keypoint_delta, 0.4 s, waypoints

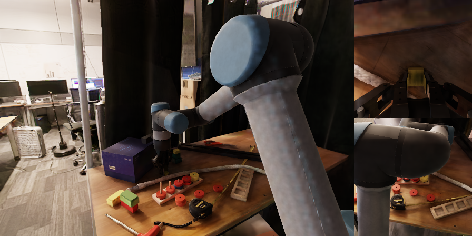R -73 422 733, 0 100 -1, 51 0 86, 24. Camera 444, -1 24 97, 100 3 0

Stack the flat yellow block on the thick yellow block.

R520425544507501526492501476
